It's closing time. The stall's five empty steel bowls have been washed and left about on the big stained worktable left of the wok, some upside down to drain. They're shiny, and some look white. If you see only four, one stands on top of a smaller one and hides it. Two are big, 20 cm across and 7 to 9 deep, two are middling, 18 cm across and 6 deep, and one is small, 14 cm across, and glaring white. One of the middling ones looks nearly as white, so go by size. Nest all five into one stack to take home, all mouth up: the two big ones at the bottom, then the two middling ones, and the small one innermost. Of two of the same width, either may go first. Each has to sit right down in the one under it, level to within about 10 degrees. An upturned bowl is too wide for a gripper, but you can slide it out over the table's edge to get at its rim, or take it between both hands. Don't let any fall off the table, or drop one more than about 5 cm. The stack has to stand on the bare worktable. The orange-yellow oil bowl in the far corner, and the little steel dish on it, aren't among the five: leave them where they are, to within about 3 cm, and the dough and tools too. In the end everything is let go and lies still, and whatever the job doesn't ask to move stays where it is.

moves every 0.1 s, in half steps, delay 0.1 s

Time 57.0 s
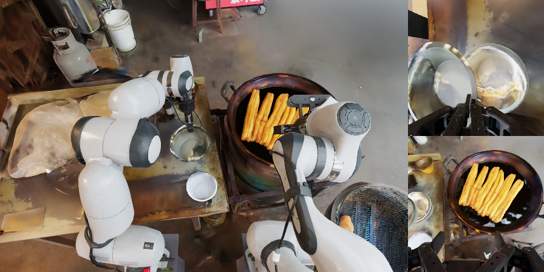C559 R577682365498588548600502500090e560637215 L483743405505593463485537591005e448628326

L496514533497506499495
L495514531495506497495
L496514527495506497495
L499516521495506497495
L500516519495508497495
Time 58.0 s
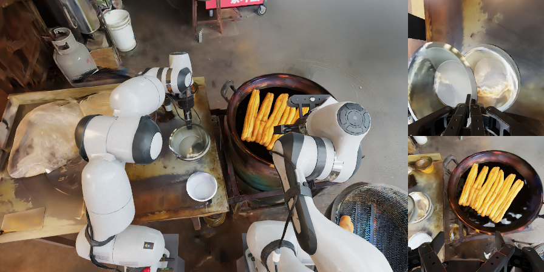C559 R577682365498588548600502500090e560637215 L482744409506592462486538591005e448631330

L504504505
L505500503
L504496499
L501494497
L499496496
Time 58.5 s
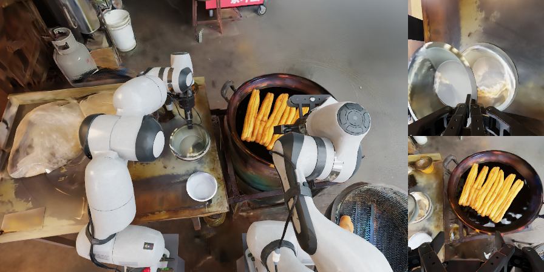C559 R577682365498588548600502500090e560637215 L482745411505592461488539591005e449633332

L497496497
L496496495
L496496495
L498496494
L498496494
L498496494
L498498494
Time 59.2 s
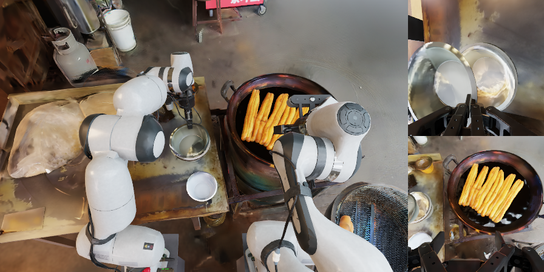C559 R577682365498588548600502500090e560637215 L482745411505592462488539591005e449633332

L498498494
L498500494
L499502496
hold
hold
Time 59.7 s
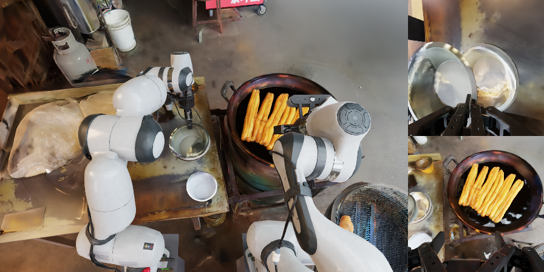C559 R577682365498588548600502500090e560637215 L482745410505592461488539591005e449632331

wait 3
L499516530502500506495
L494532554504500511495
L494546580504498518495
L501546575503498516495
L507568569502498514495
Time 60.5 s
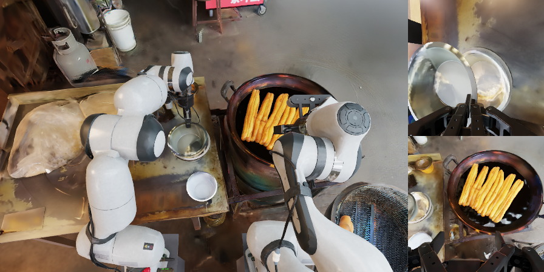C559 R577682365498588548600502500090e560637215 L480746413501593463487537592005e449633333

L508584558500500513495
L506582551499500511495
L507578542501498508495
L507570535
L507560527
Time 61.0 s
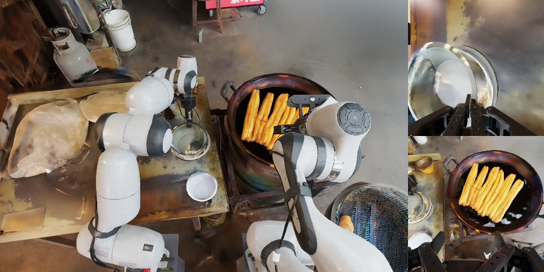C559 R577682365498588548600502500090e560637215 L479757420496593463485536592005e452643340

L505552523
L507536521
L507528517
L507522515
L507520515
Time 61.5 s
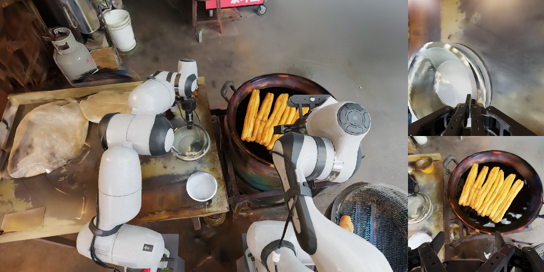C559 R577682365498588548600502500090e560637215 L479763422496593463484535592005e452647343

L507520515
L507520515
L507518515501500502515
L506514511501500502515
L502508508500500500515
L498506507
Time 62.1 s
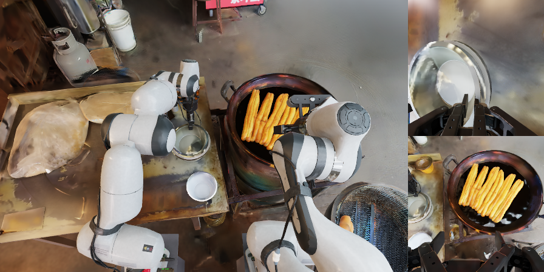C559 R577682365498588548600502500090e560637215 L481765423495593464483535592017e453649344

L497506503
L496506501
L496506499
L497506497
L496506495
